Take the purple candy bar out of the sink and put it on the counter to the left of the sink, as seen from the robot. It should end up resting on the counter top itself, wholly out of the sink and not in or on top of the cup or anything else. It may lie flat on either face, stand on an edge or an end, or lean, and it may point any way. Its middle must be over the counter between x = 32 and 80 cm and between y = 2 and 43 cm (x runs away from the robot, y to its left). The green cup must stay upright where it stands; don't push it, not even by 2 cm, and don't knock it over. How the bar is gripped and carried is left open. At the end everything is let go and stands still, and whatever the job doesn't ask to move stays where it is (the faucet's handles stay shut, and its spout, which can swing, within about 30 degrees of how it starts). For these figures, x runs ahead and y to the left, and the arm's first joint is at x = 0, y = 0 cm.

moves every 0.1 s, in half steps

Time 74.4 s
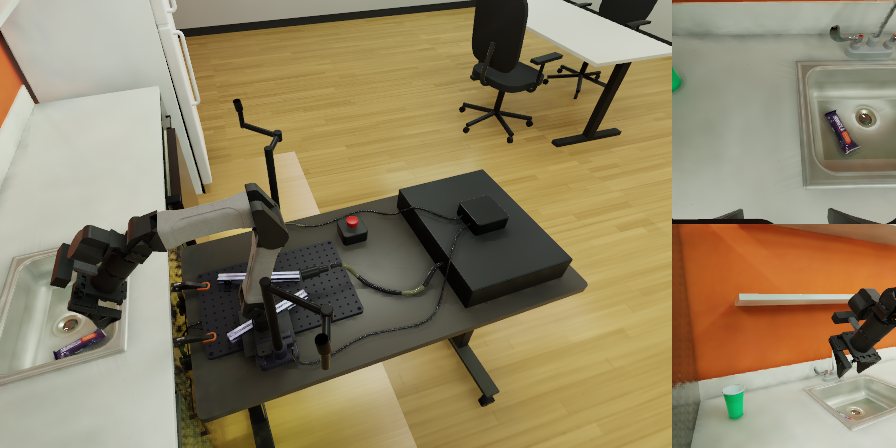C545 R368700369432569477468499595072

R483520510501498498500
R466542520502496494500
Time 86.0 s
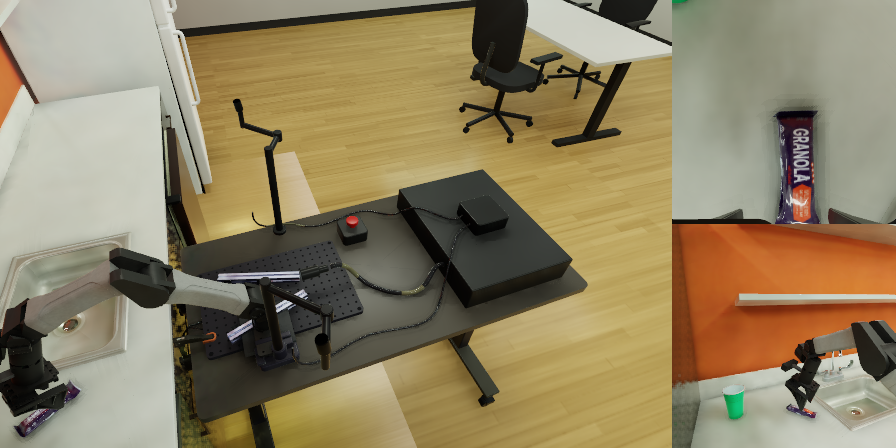C545 R334745341479591466420504559073

R490404493487496515500
R489406492487498515500
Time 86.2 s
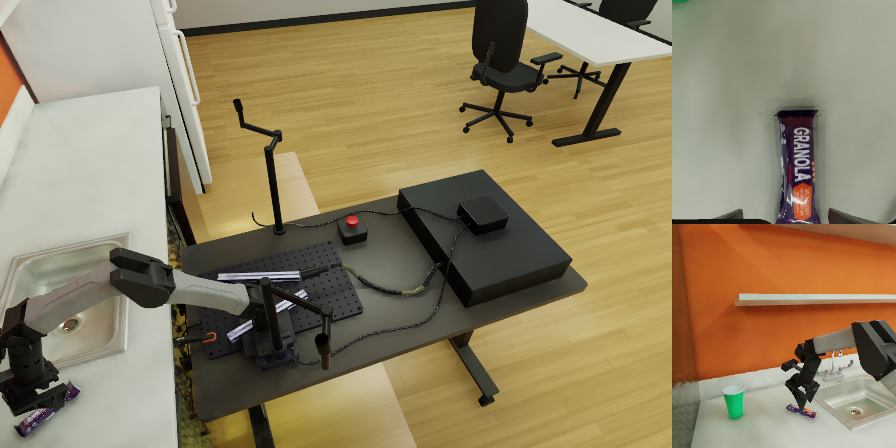C545 R334745341479592466420504559073

R489406492487498515500
R489406492487498515500
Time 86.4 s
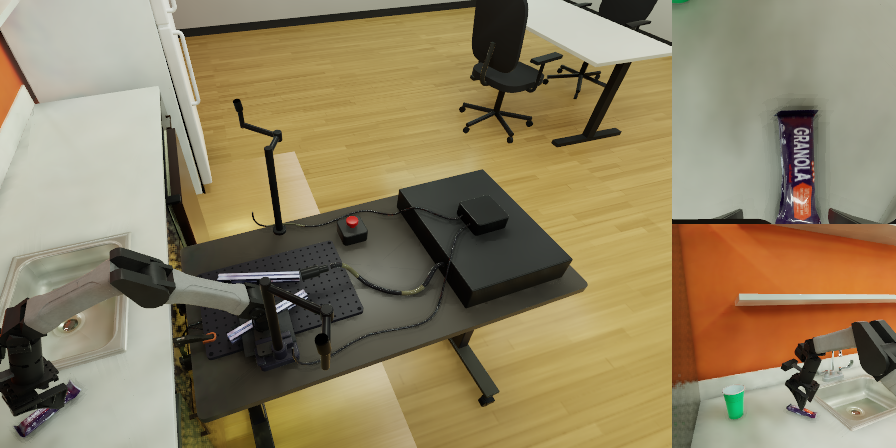C545 R334744341479592465419504559073

R489408492487498515500
R489416492487498515500
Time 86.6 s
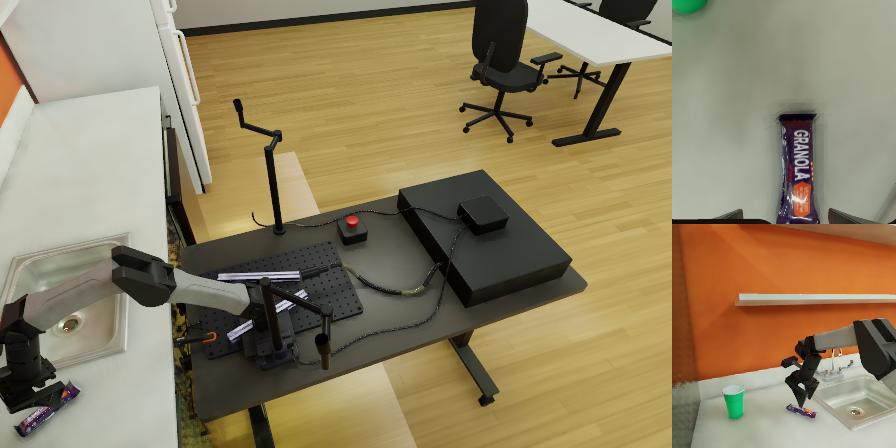C545 R333740340477590463419503559073

R491434496491498513500
R497462498495498506500
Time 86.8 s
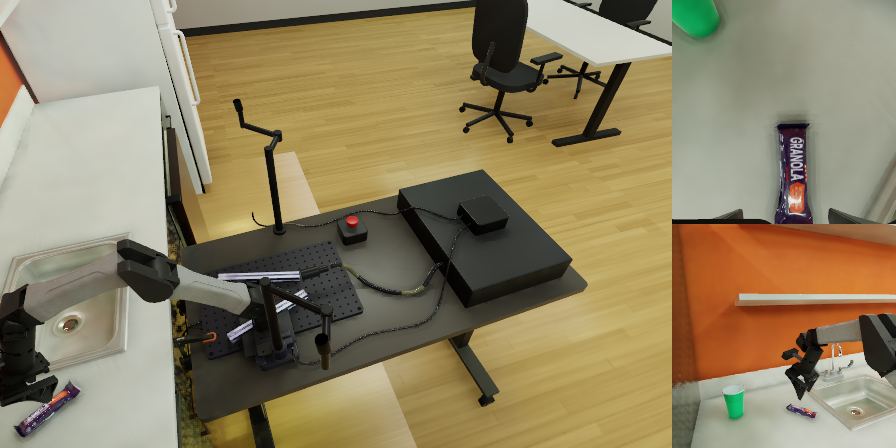C545 R332733340473588460419501559073

R500492500
R504514501
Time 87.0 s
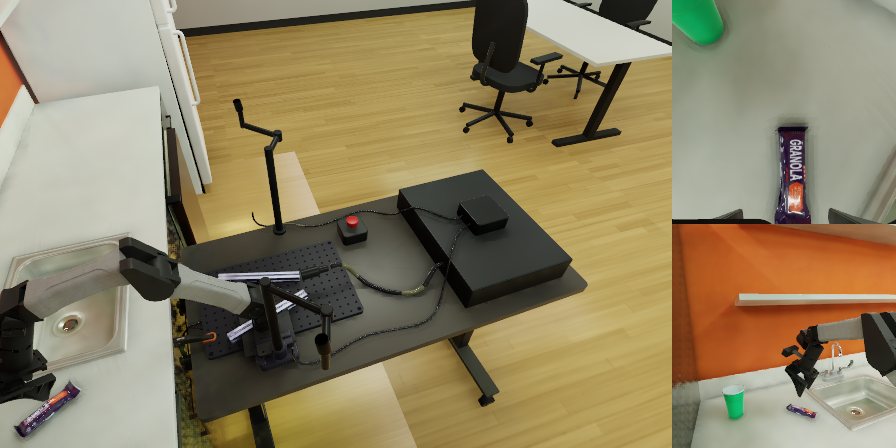C545 R332731339472587459419501558073

R502516501
R502516501
R502516501
R502516501
R502516501
R502516501
R502514501
R502514501
R502514501
R502514501
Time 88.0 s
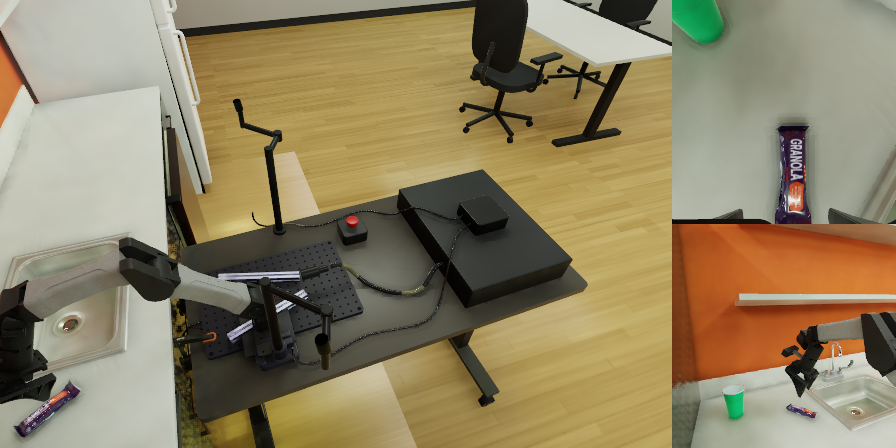C545 R332732340473587460419502558073

R502512501
R502508501
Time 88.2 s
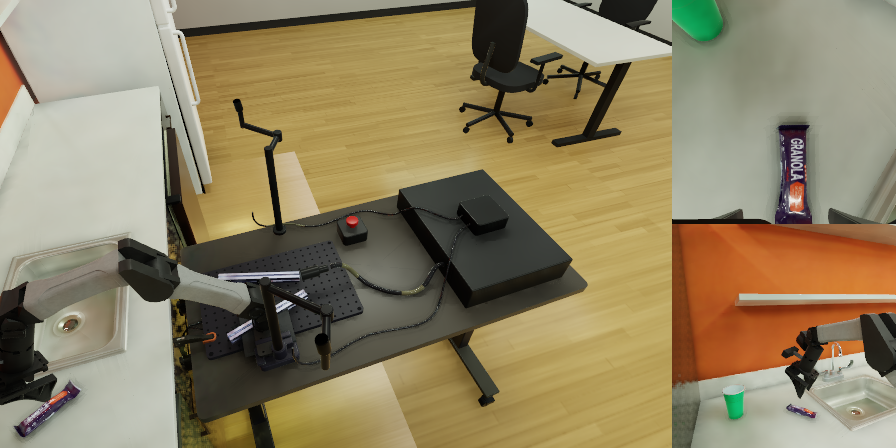C545 R332733340473588460419502558073

R500504500
hold
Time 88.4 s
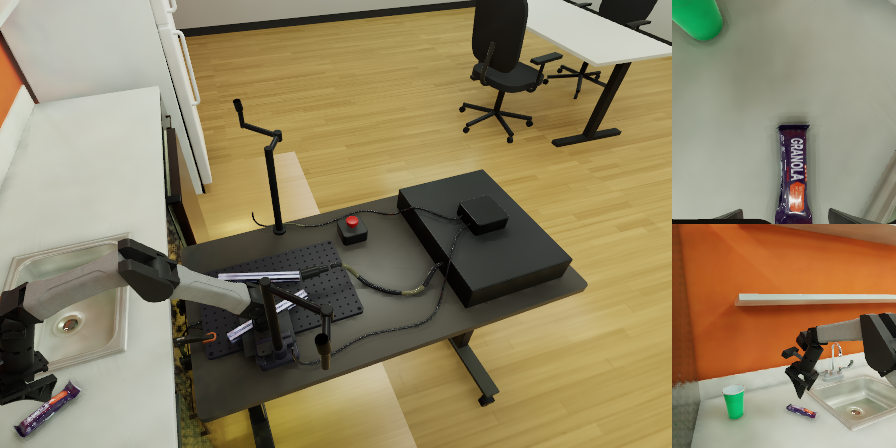C545 R332733340474588460419502558073

hold
hold
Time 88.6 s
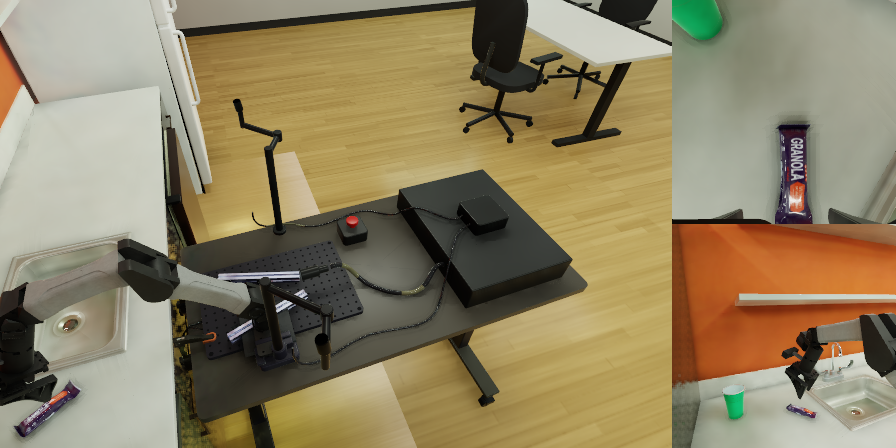C545 R332733340474588460419502558073

hold
hold
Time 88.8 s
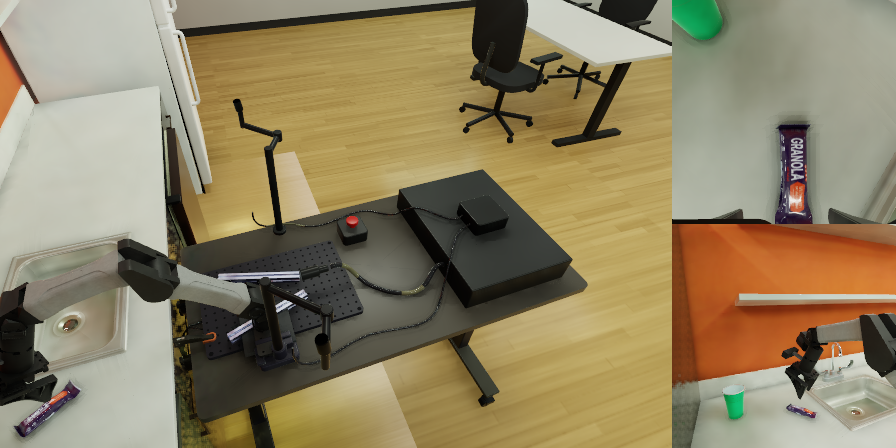C545 R332733340474588460419502558073

done
